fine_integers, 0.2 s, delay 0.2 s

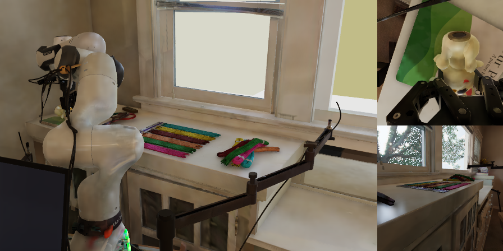R 610 465 40, 1 1 -100, 98 18 1, 49. Camera -790 -459 513, 92 24 -32, 25 -97 1
61039,46475,4015,-20095,-24134,-252,4938

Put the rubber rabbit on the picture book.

61278,46956,2919,-20014,-24238,-73,7969
